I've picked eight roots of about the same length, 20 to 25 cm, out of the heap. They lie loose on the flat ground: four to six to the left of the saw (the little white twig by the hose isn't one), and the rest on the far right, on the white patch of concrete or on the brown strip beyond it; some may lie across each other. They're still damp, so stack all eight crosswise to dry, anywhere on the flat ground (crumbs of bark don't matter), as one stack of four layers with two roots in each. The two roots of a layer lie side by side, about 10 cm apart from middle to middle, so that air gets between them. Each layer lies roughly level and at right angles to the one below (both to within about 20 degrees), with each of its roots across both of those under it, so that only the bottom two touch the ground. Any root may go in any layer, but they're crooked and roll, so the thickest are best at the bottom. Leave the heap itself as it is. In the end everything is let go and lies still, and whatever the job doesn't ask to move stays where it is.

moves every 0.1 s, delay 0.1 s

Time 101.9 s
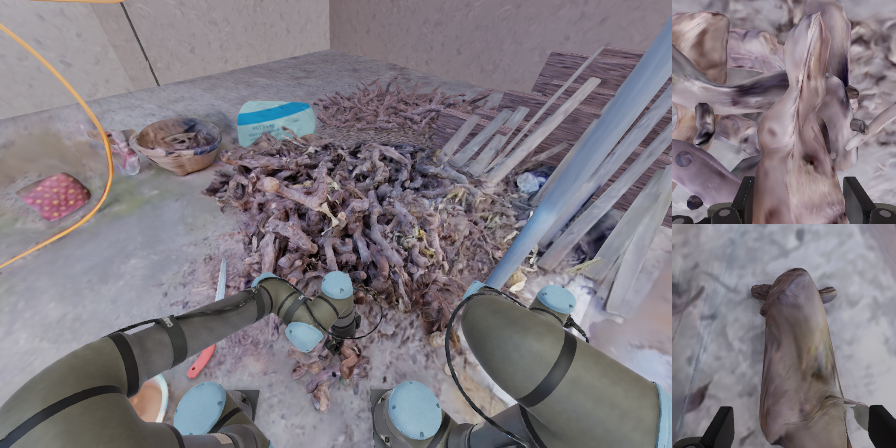C545 R664728331524597498533490406087 L511718325509599490568501573060

L500510499
L500511499
L500511499
L500508500
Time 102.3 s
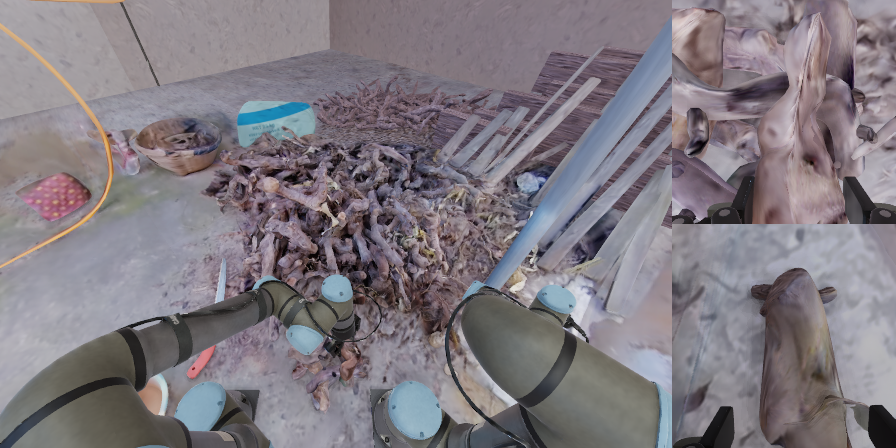C545 R664728331524597498533490406087 L511721324509599490568501573060

L500506500
L500504500
L500504500
L500502500
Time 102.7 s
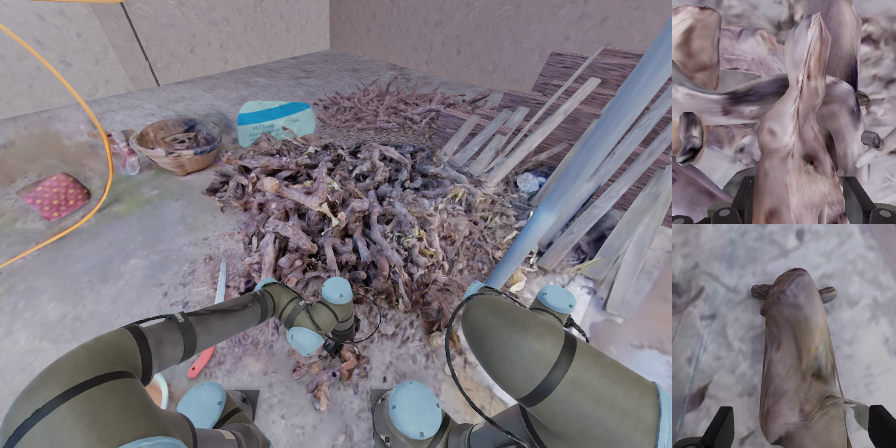C545 R664728331524597498533490406087 L511723324509599490568501573060

L500502500
hold
L500502499
L500502499
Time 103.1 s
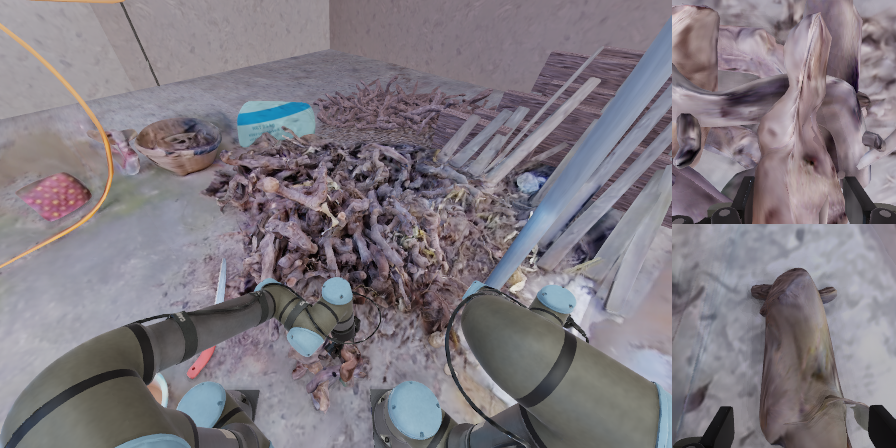C545 R664728331524597498533490406087 L511724324509599490568501573060

L500502499
L500502499
L500502500
L500502500
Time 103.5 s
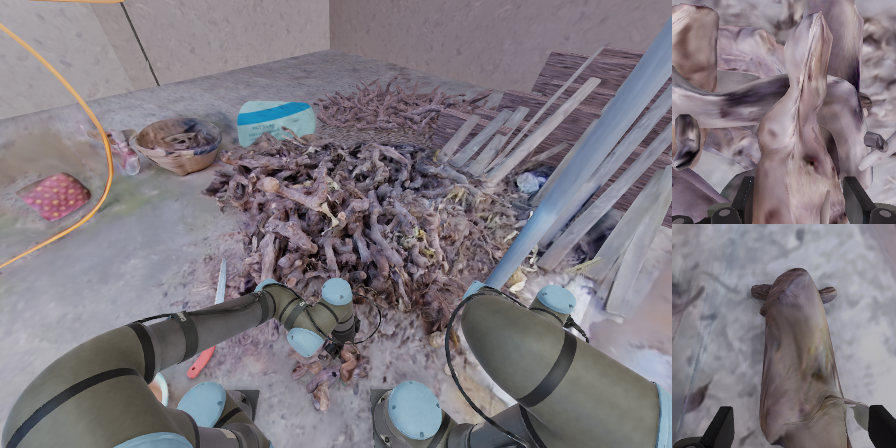C545 R664728331524597498533490406087 L511724324509599490568501573060

L500502500
L500500500
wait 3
L500500500500500500514
L500499500500500500514
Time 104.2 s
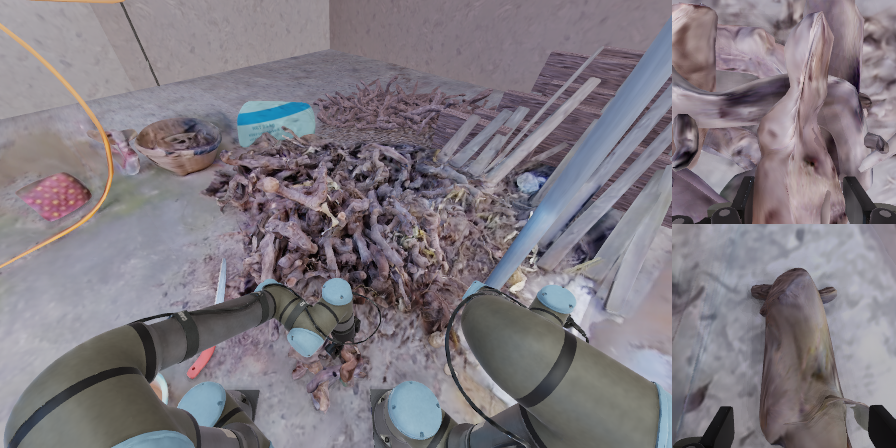C545 R664728331524597498533490406087 L511724325509599490568501573062

L500499500500500500514
L500499500500500500509
L499492501
L499485502
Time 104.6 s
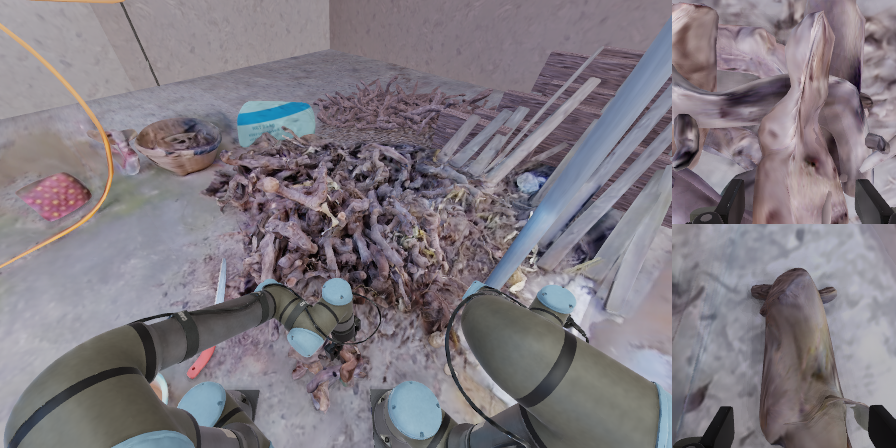C545 R664728331524597498533490406087 L511724324509599490568502573074

L498470503
L497460504
L495447502
L495441498
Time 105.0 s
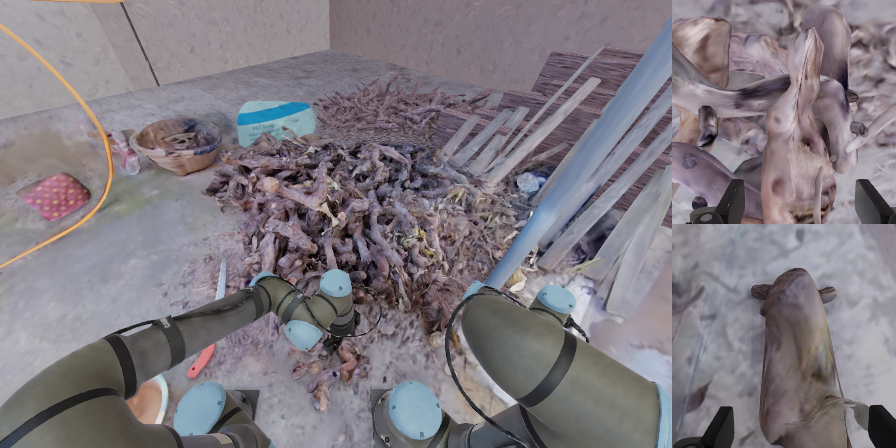C545 R664728331524597498533490406087 L510711325509599490568502573074

L495441493
L495446489
L495459489
L497467490
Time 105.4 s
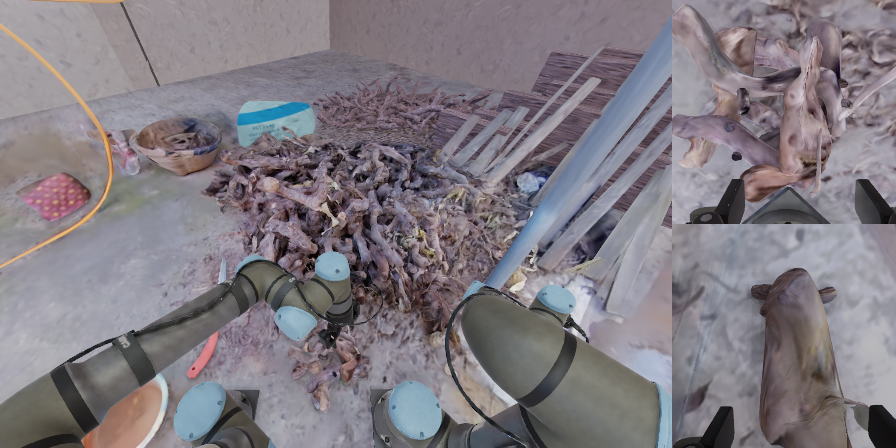C545 R664728331524597498533490406087 L508691322509599490568501573074

L499483495
L500492497
hold
hold
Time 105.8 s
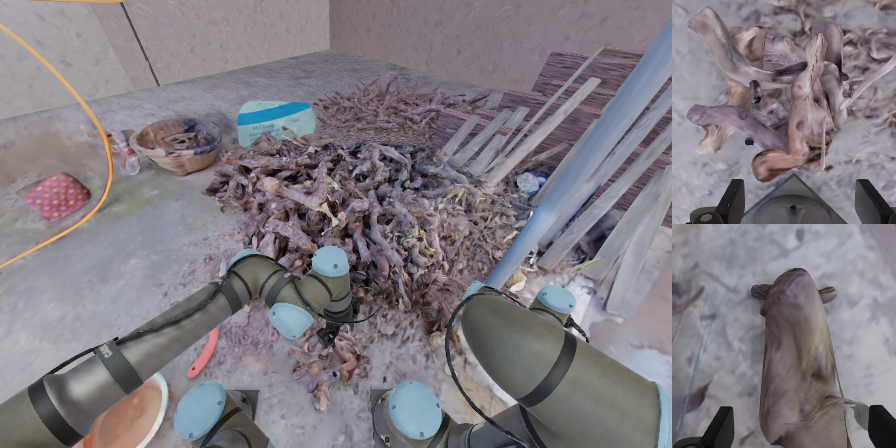C545 R664728331524597498533490406087 L507687321509599490568501573074

L488499501499496501500
L476497502498492501500
L454495505497484503500
L442493506497480504500
L428492507497475506500
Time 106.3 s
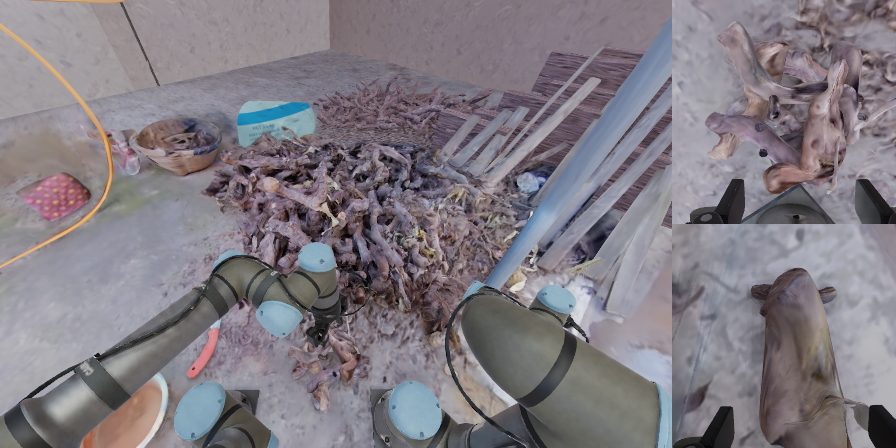C545 R664728331524597498533490406087 L490685323507599488552506585074

L423491507498474506500
L419491508498472507500
L420491508499472508500
L420492508499472508500
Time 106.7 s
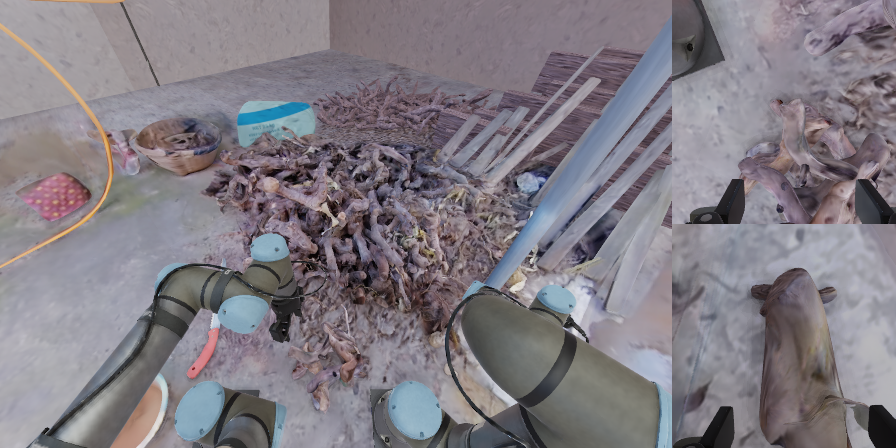C545 R664728331524597498533490406087 L461681326502599488518512598074

L420493508499473508500
L420494509499473508500
L420494509500473508500
L420494510501473507500
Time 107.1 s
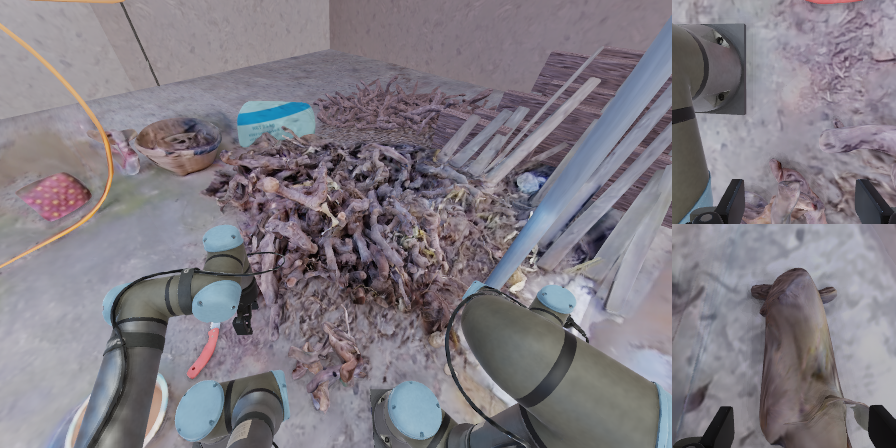C545 R664728331524597498533490406087 L432679330496599487483512598074

L420495510501473506500
L420496511501473506500
L420496511501474506500
L420496511502475505500
